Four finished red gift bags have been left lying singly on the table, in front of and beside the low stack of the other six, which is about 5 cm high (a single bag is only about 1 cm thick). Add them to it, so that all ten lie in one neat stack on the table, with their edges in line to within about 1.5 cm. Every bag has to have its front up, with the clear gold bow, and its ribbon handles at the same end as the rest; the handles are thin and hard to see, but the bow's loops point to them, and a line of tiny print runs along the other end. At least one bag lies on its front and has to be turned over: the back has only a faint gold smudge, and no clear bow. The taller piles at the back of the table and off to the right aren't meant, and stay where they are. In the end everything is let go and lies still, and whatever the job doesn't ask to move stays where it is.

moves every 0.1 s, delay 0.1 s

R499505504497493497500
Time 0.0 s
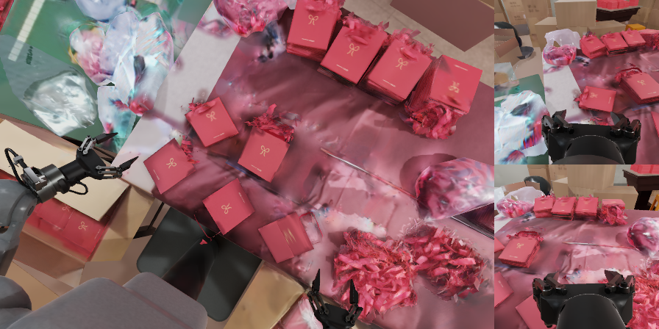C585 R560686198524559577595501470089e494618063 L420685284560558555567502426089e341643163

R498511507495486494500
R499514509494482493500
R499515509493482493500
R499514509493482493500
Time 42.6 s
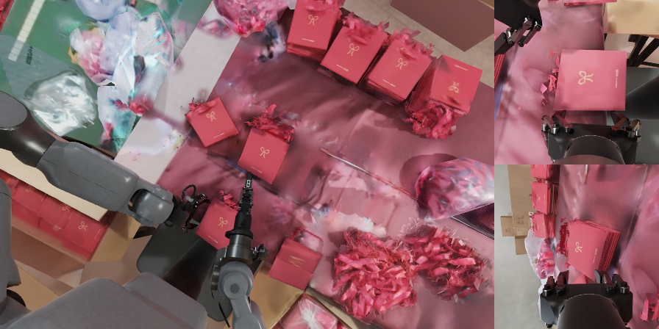C585 R502713264512546588493589454052e521672109 L464737231534593484450503413090e378623284

R499502499
R499502499
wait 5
R516497498501506499500 L508500495501500499500
R531493497502513498500 L517500491
R530492498503513499500 L517500488e526504506
R528492496503512499500e469505492 L517500490e530500508
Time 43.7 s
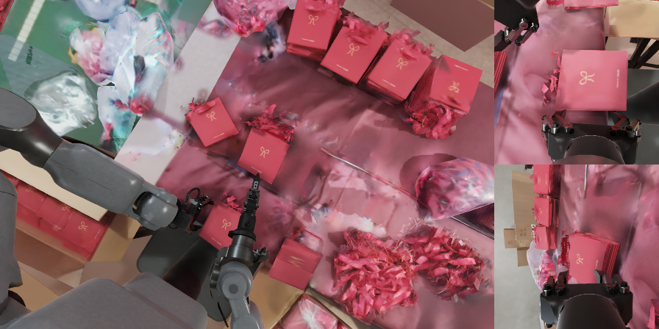C585 R511711263524544586489590457052e517672108 L469737228535593485451504413090e383625285

R534492492503514499500e462504490 L518501491
R530495491502513500500 L516500491
R529493490503513500500 L513500492e526498504
R532491488503514499500e463502495 L511500493e527495505
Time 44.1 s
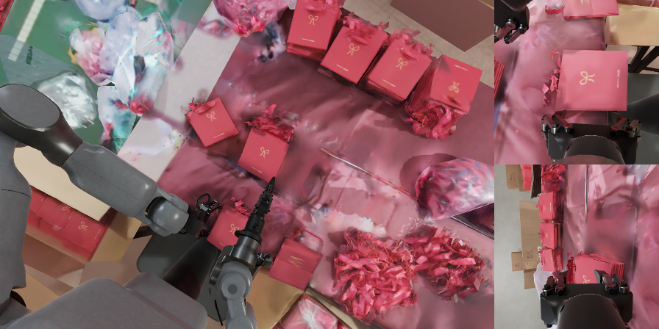C585 R523709260540541582483591463052e506673106 L475737224535593485451504413090e392625287

R528493488502512499500e458502495 L510500496
R526495483502513500500 L502496500
R528493479503514499500 L496490502e507482506
R526494480503512499500e468496495 L494488503e509476507
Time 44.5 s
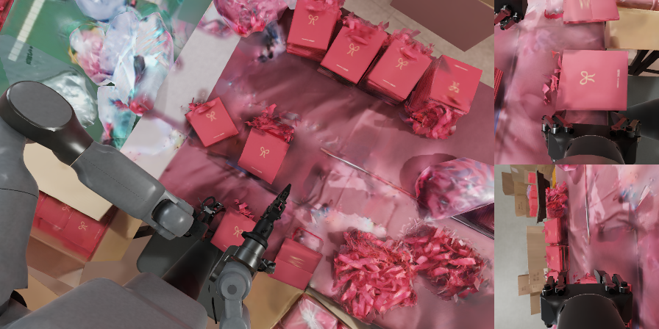C585 R535706253555537575479593469052e494673104 L476736224535593485451504413090e397621288

R523496478502510499500e466493492 L493480507
R522497472502510500500 L490471511
R522497469502510500500 L490466513
R520498467501509499500 L491471518500503500500e492455505
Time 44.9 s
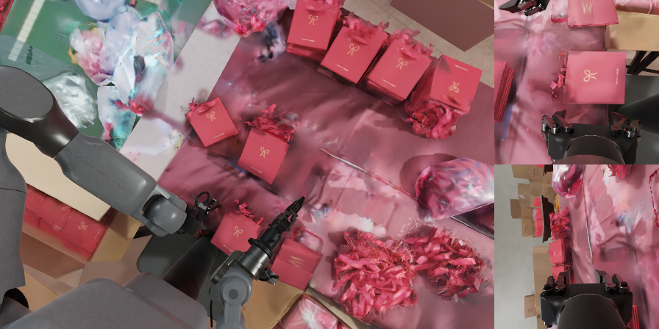C585 R544705243565534568476594475052e484670100 L473726228534593485451504413090e395609291

R518498466501508499500e477484484 L491477525501505501500e498449504
R517499465501507500500e475482483 L491480532502505501500
R515501464501506500500 L493487534501505500500
R513501466501505499500 L495495537501505501500e499465498
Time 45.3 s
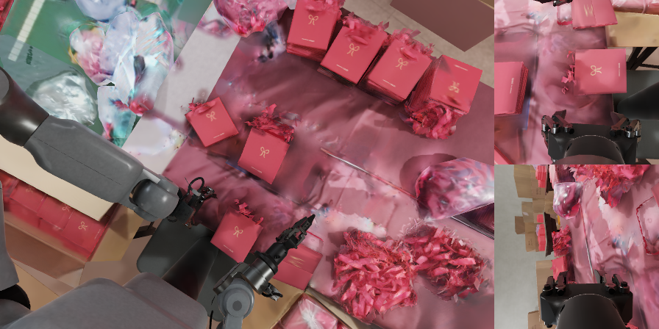C585 R550704230572532562475595479052e478664094 L470718238533593482444504417090e392593291

R512502467500504500500 L495499541502504501500e505468498
R510502469 L495500542502505501500
R508501470 L495501541502505501500
R506502470 L496501542502505501500
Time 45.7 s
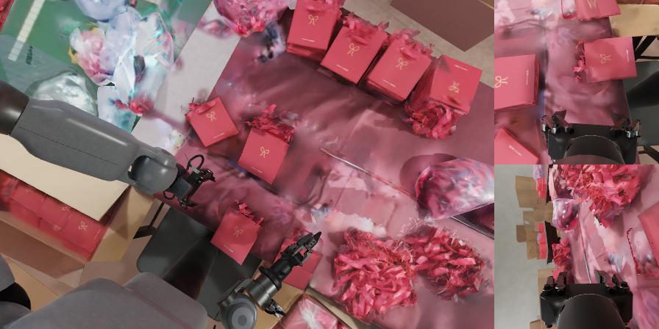C585 R554705218574532560474595481052e475657087 L468718253530593481438504422090e392584290

R504501481 L498501526
R502502482 L498501526501502501500
R501502478 L496501529500504501500
R501505471 L496501542502505501500
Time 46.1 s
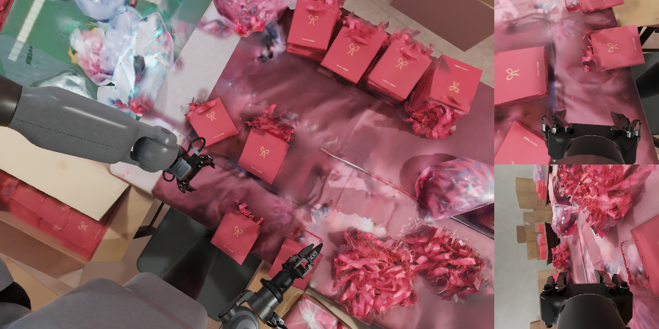C585 R554706210574532560474595481052e474650081 L467718264528594480434504425090e392581290

R501503481 L497501527501503501500
R497504481 L498501526501503501500
R493504476 L496501530501505501500
R491509468 L496501541502505501500e497504500
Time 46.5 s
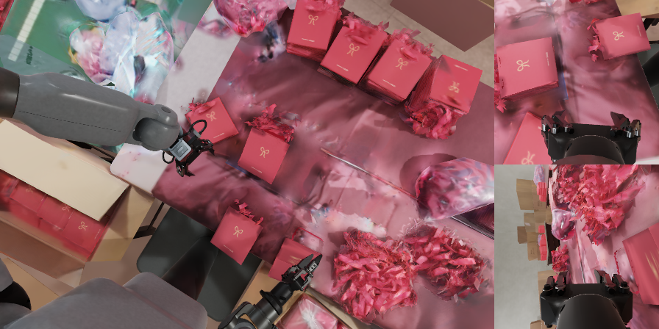C585 R553707202574532560475595481052e473643076 L466718276526594479429503429090e392579289

R494507479e504484490 L497501526e495505500
R488508481499499500500e507484489 L498501525501502500500
R479507481500497499500 L497501528500504501500
R473514474499497500500 L495502540501504502500
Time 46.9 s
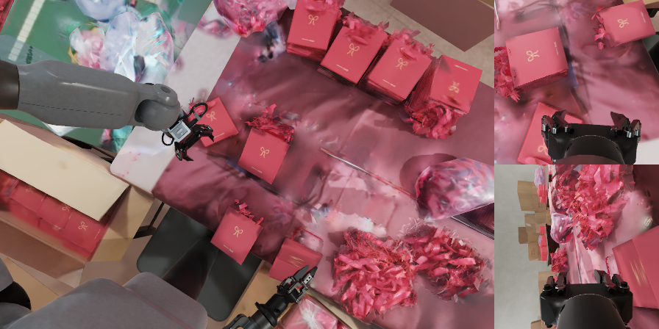C585 R548710193573531561476595481052e472635072 L465718287524595478426503433090e392580290

R483510483 L496502526501503501500
R483509483499498501500e509485492 L496502525501503501500e500507501
R478507482500497500500e512483490 L495502528500505501500
R470513477499495501500 L496502539501504501500
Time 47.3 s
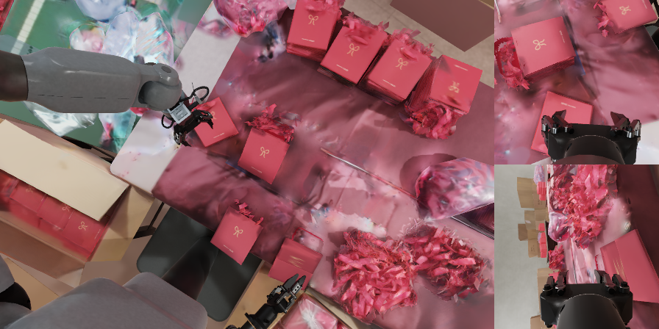C585 R540713186571531563476595480052e472628069 L464718298521595477422503438090e395582290

R480509485499497501500 L497502526
R483510484499497500500 L498502525501503501500
R479510483500497500500e508492496 L496502529500505501500
R473517477499496501500e510491495 L495502540501505501500
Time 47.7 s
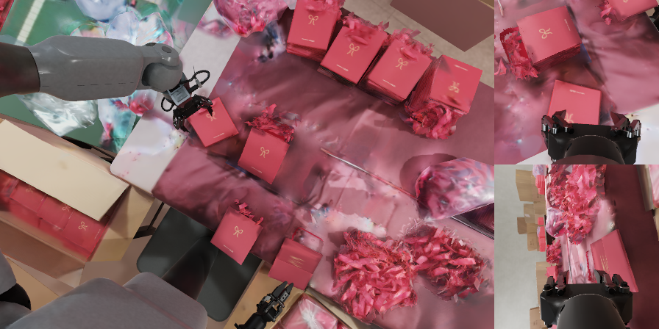C585 R532717179569532566477595479052e473623067 L463718309519595476418502442090e397584291

R482510487500497500500 L496501526e502511502
R488514491499498500500 L497506525501502501500e504515502
R488517493500498500500 L497510528500504501500
R487520492500497500500e508510501 L495512534501504501500
